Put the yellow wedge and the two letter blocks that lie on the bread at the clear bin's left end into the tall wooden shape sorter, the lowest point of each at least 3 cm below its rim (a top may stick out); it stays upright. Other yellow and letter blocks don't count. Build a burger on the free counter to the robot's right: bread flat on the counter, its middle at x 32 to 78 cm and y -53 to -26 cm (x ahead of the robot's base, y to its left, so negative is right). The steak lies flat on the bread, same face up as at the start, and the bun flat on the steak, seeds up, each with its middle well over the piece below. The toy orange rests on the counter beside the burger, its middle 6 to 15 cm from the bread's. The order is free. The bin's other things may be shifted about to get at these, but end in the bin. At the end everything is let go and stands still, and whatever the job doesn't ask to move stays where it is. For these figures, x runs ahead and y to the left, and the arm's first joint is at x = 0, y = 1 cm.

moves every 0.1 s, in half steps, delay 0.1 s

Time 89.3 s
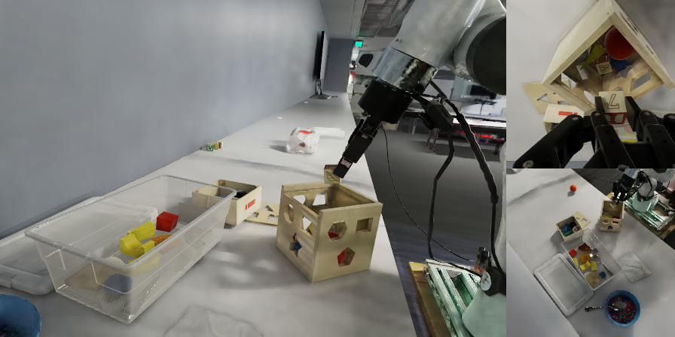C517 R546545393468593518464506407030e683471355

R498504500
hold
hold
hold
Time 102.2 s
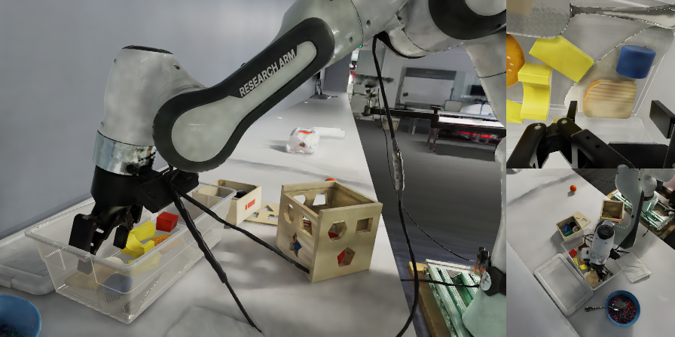C517 R444584365477597499479494403082e568476378

R498526498
R496526499
R494526499
R494526499
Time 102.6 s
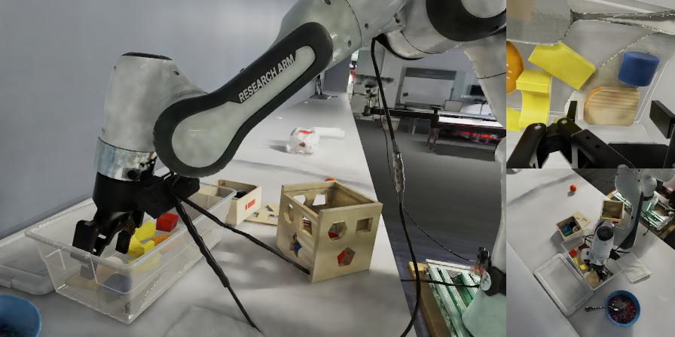C517 R445587365478598499479494403082e568477378

R492526500
R490526500
R490524500
R490518498
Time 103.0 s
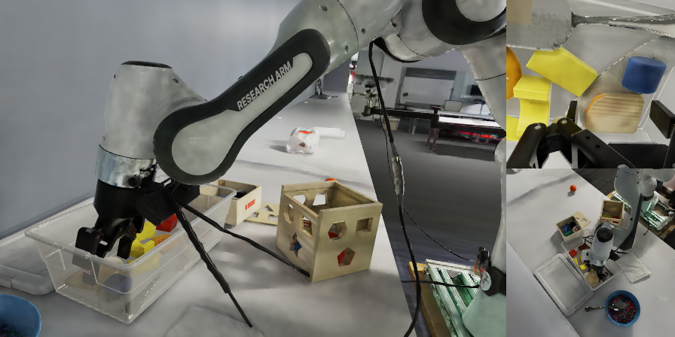C517 R445590365479598498478494403082e567478378

R490512498
R490508498
R490506498
R492506498
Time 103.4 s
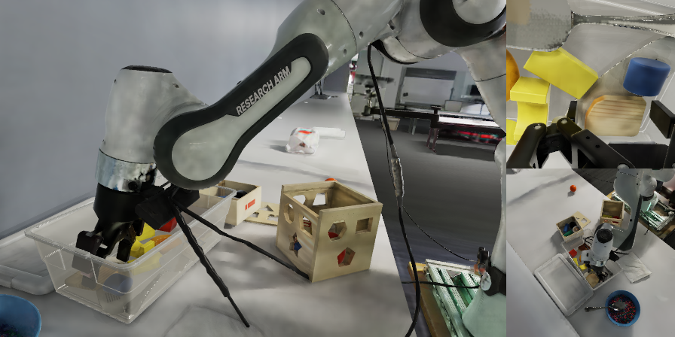C517 R445591365478598498479494402082e566479378

R496506499
hold
hold
hold
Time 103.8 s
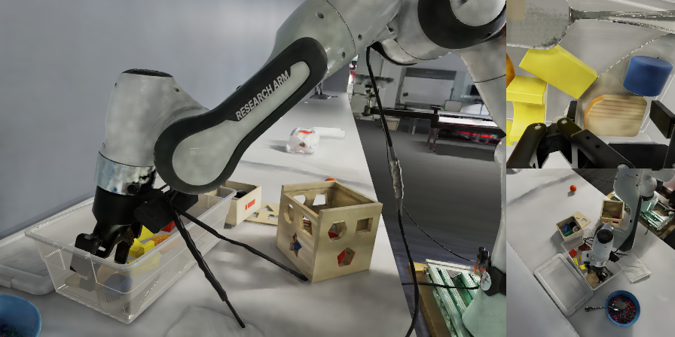C517 R444592365477597499479494402082e566479378

hold
hold
R500498500500500500460
R500498500500500500460
R500498500500500500460
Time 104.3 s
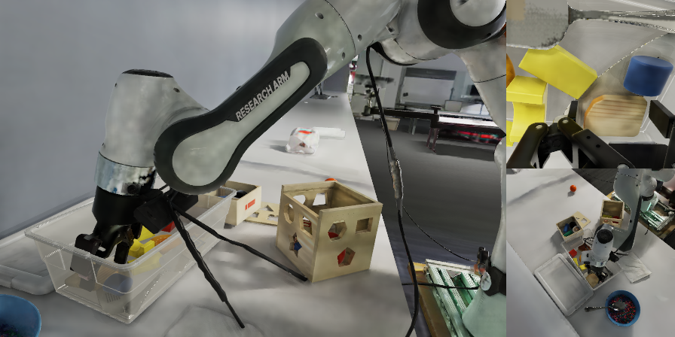C517 R444592365477597499479494402075e566479378

R502500498500500500460
R503500496500500500460
R503500496500500500460
R502500498500500500460
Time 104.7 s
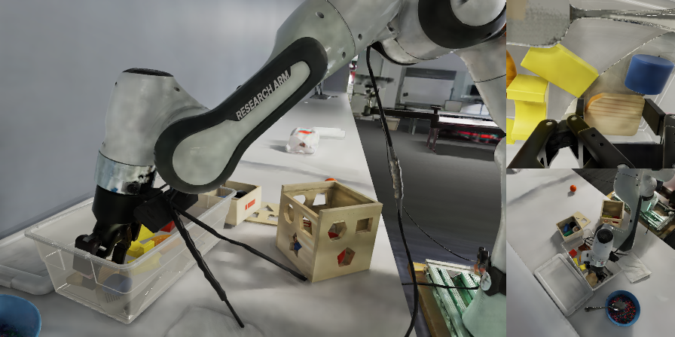C517 R444592365477597499479494402068e566479378

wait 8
R510452502
R517406505
R529362510
R542334514
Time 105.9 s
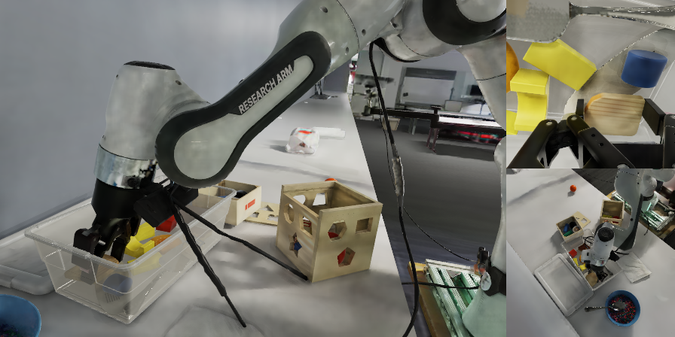C517 R443587365475597500479494402068e568477378

R564334529497500495490
R582346539495498495490
R590388550495496495490
R593424555495496495490
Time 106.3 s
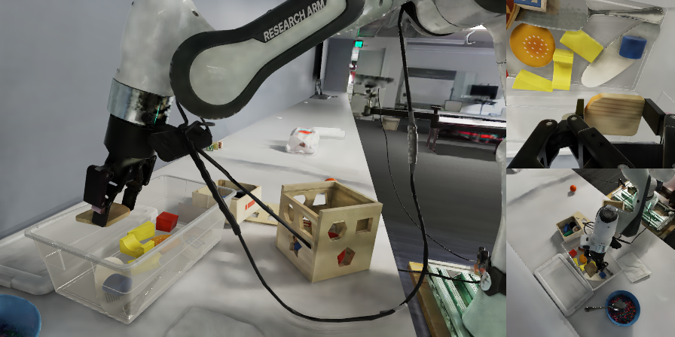C517 R449563371474597502477495403068e579466377

R593452555493494495490
R573472535493494495490
R570482536493494495490
R570488538495494497490
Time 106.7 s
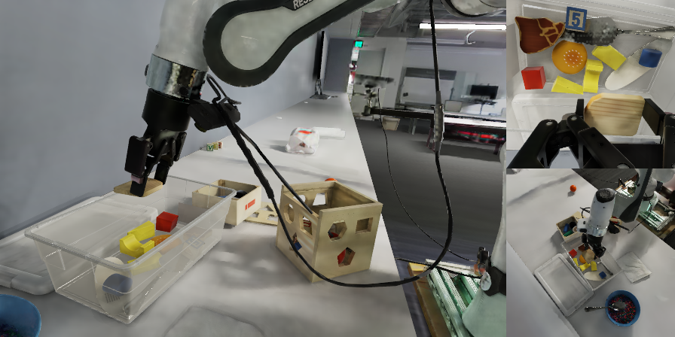C517 R460556381475597502476496403068e590459378

R572490547494494499490
R558488538494494501490
R557488542493494503490
R558490546493494503490
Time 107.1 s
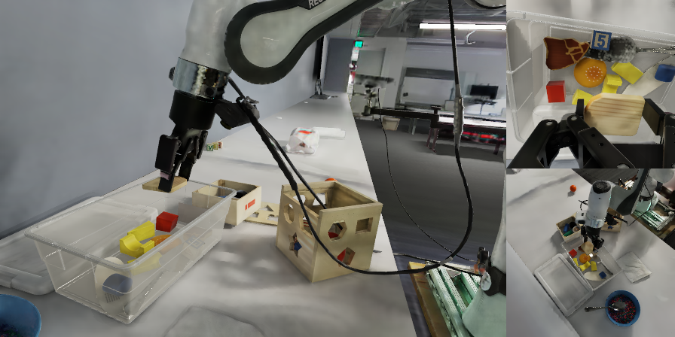C517 R469557389477597501476496403068e597456378

R564492556495494503490
R550492545495494503490
R552490545495494505490
R552490545495494505490
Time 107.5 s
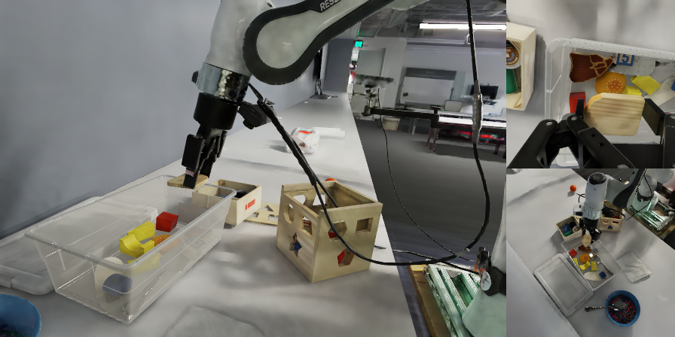C517 R478558397478598500476495403068e603453378

R559492552495494505490
R546490544497496505490
R548488544497496505490
R550488547495494505490
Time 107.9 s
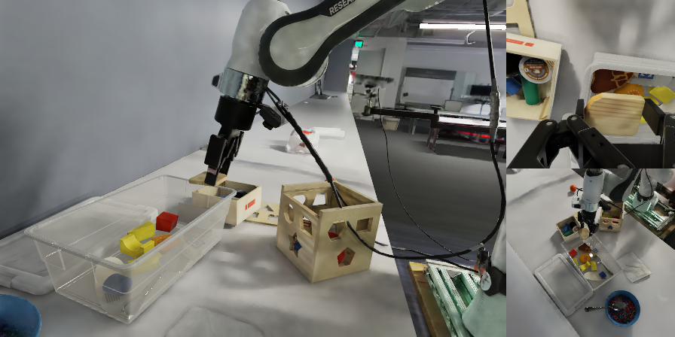C517 R487559406478597500476495403068e608452378

R555490554495494505490
R542488545495494505490
R544488547497494505490
R546490548497494505490
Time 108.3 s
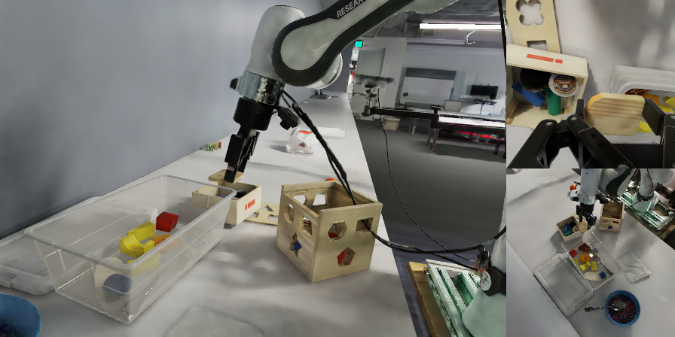C517 R495560415478598500476494403068e613450377

R550490555497494505490
R540488545496494507490
R540488547496494507490
R544488547496494507490
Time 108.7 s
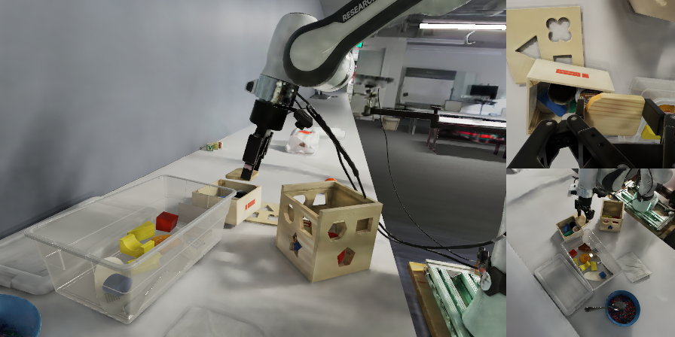C517 R504561423478598499476494403068e617450377

R548490556496494507490
R538488546496494507490
R537488548498494508490
R539488551499494506490
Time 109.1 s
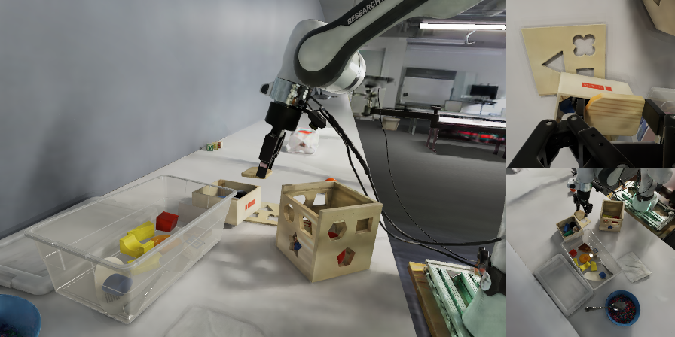C517 R513562432477597499476493403068e620449377

R546490558499494506490
R535488548496494507490
R537488550496494507490
R539488552496494507490
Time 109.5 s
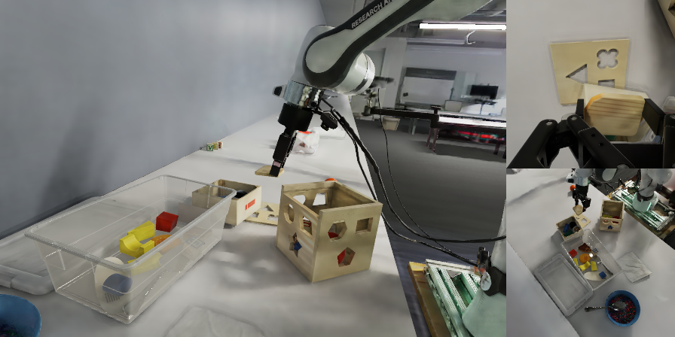C517 R521563440477597499476493403068e622449377

R545488560497494505490
R535488548497494505490
R537488550497494505490
R539488551496494507490
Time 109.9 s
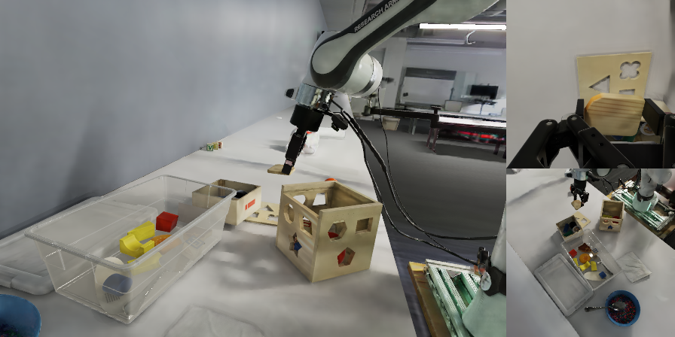C517 R529564449477597499476493403068e624449378

R548488558496494507490
R535486548497494505490
R537494550495494505490
R537502550495494505490
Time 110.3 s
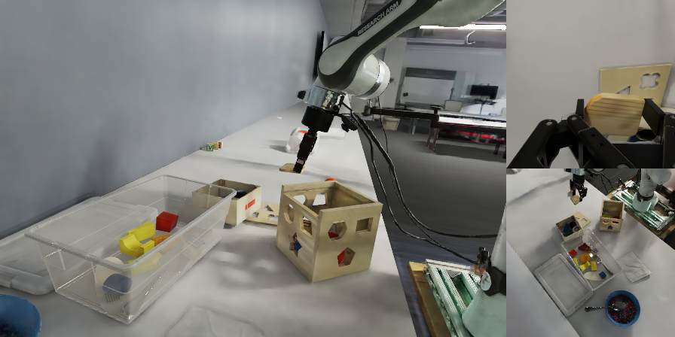C517 R537565458476597499476493403068e625449380

R541510559495492505490
R531508551495492505490
R525524550495494505490
R519538549497494505490
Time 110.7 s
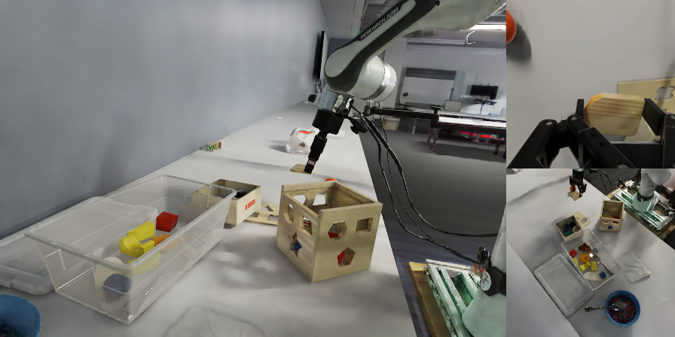C517 R546568465475597498476492403068e625449382

R520552555497494505490
R510544551499494504490
R505554548501494504490
R494554542501494504490
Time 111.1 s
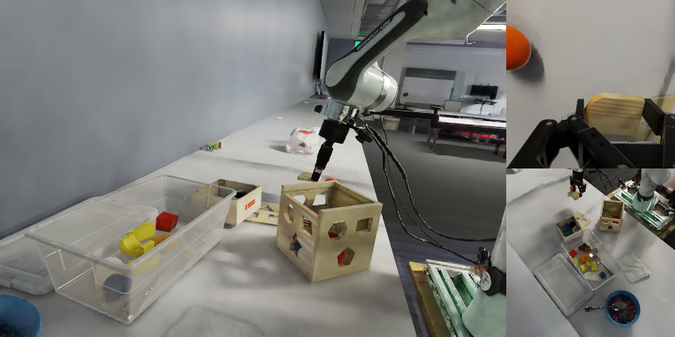C517 R552575469476597496476490403068e621450386

R488554538501494504490
R487540534501494504490
R484534531503496505490
R482528531503496507490
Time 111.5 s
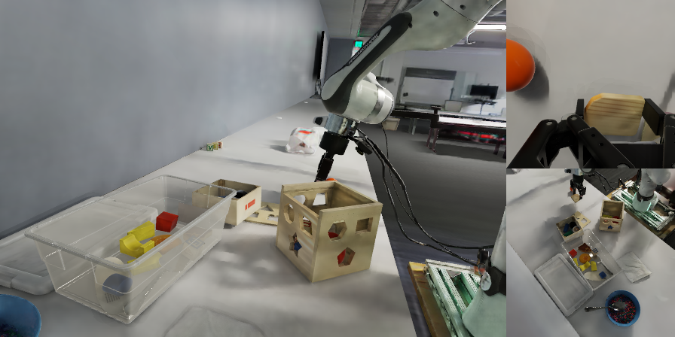C517 R554584471476597496477490403068e616452390

R478522528503496507490
R478520526501494506490
R477516524501494506490
R477514526503496507490
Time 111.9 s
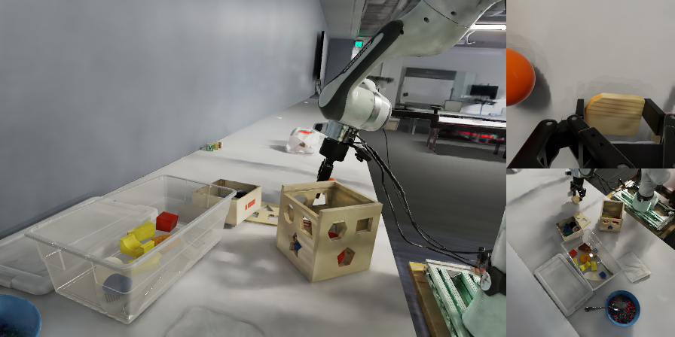C517 R555588471476597496477490403068e614453392

R475506526503496507490
R475508526503496505490
R473508523503494505490
R471510523503494507490
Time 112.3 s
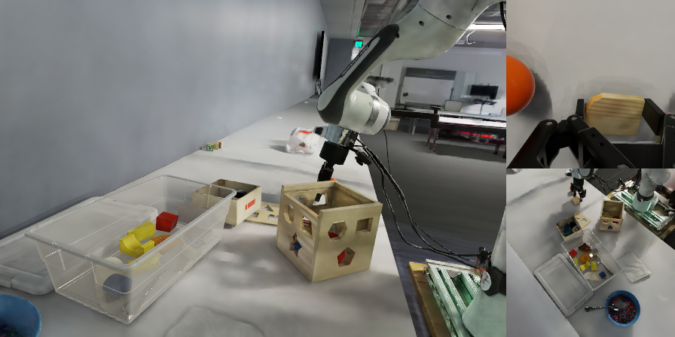C517 R555591472476597496476490403068e612453394

R469506522503494507490
R469502522503496507490
R469498522503496507490
R469494522503496507490
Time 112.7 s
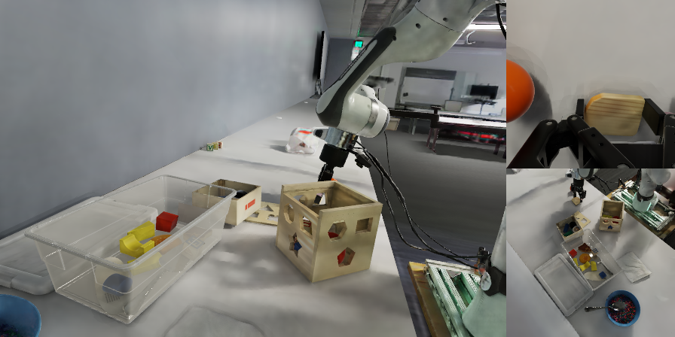C517 R555592472476597496476490403068e611454394

R469494520503494507490
R469494520501494506490
R474496519501496504490
R485500515
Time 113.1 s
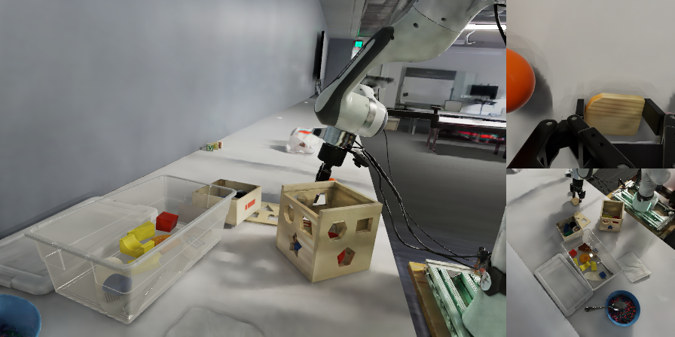C517 R553592473474597497478491403068e610454395

R492502509
hold
hold
R501496494
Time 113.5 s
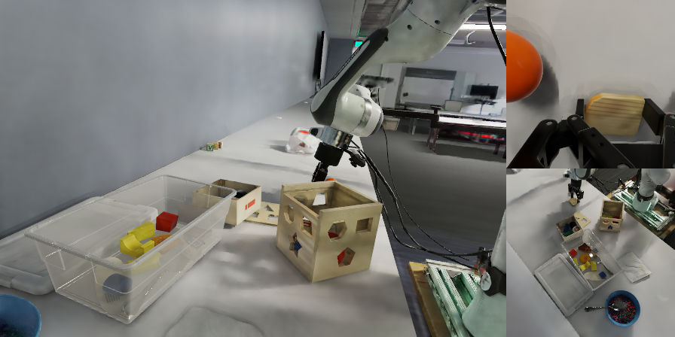C517 R551592475474596497479491403068e609455396

R501496494
R501496494
R501494494
R501494496
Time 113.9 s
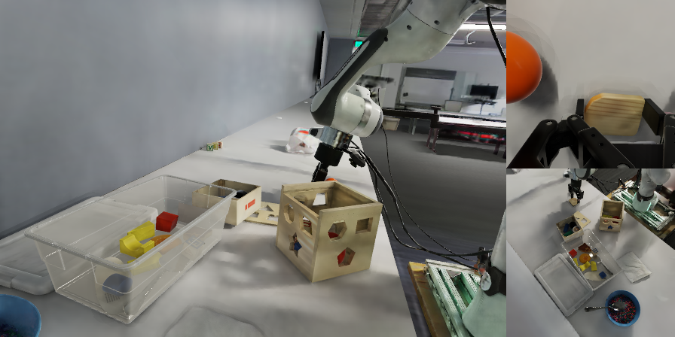C517 R551592475474596497479491403068e609455396

R503494496
R503494496
R503494496
R503496496
R503498496
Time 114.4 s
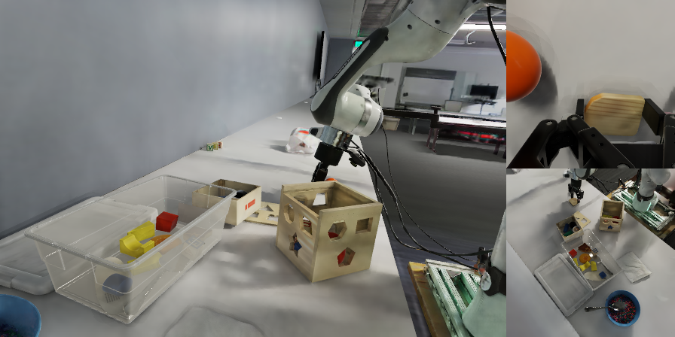C517 R551592475474596496479490403068e609455396

R503500496
R505502497
R505502497
R505502497
R502502498
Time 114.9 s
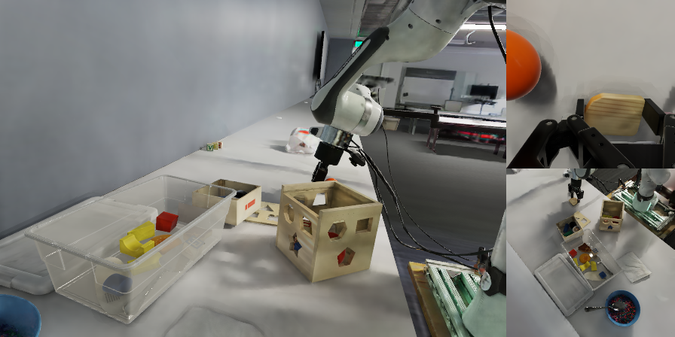C517 R551592475473596496479490403068e609455396

hold
hold
hold
R502498500500500500516
R502498500500500500516
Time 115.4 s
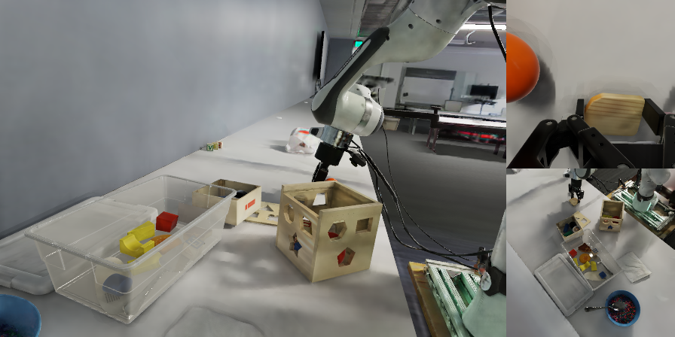C517 R551592475474596496479490403068e609455396

R502496500500500500516
R502496500500500500512
R502470500
R502446500
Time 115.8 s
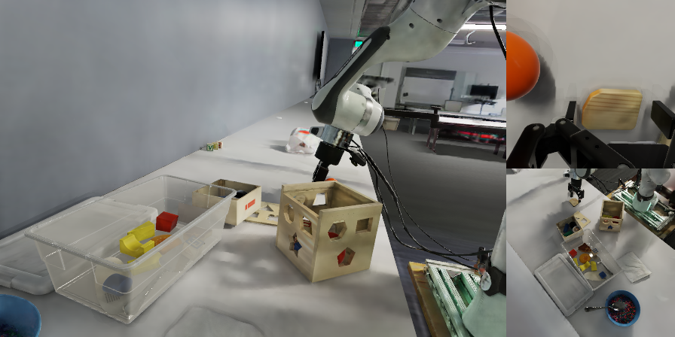C517 R551591475473596496479490403084e610454395

R502424500
R502410498
R502432498
R502460498
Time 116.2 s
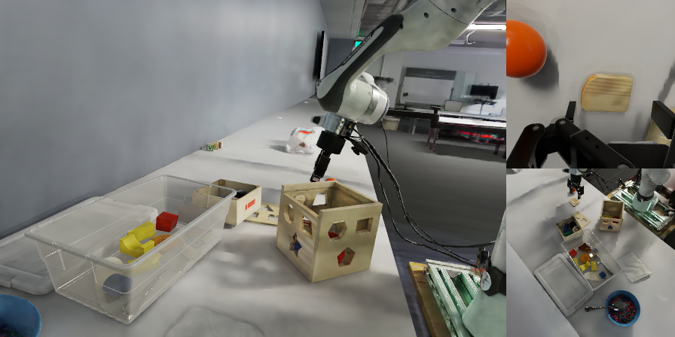C517 R551581475473596496479490403084e615452392

R502486500
R504502501
R504508501
R504508501
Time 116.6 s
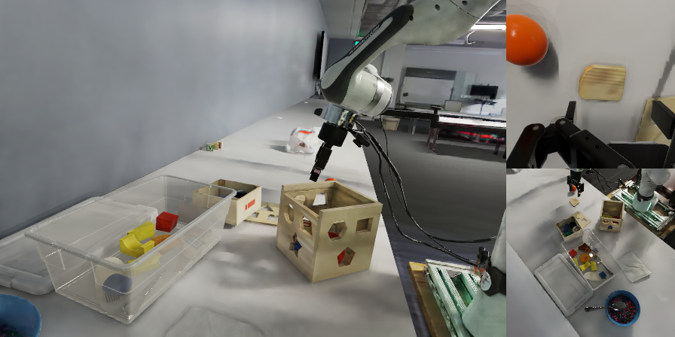C517 R551577474472596496479490403084e618451389

R502506502
R501506504
R499506504
R497504504
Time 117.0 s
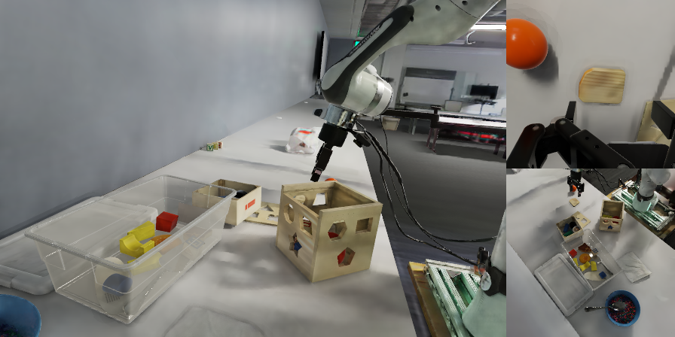C517 R552578474473596496479490403084e618451389

R497502504
R495500503
R495498505
R495498505
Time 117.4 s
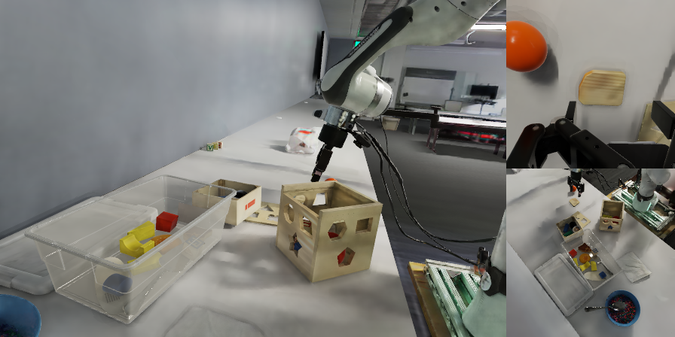C517 R552578474474596496479490403084e618451390

R497498505
R497500504
hold
hold
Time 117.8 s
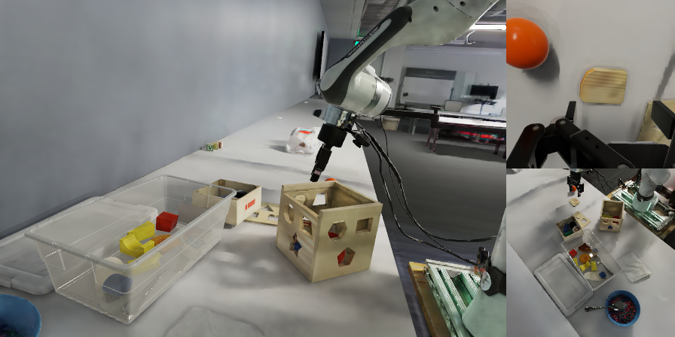C517 R552578475473596496479490403084e617451390

hold
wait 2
R480492480500488498488
R457486459499476496488
R449482451497470493490
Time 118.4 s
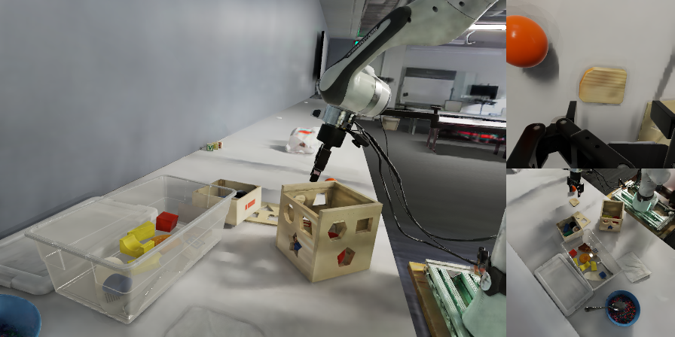C517 R551578474474597495481490402078e617451390

R438478441497464493500
R437474439500462492500
R444476444499464494500
R442476442499464494500
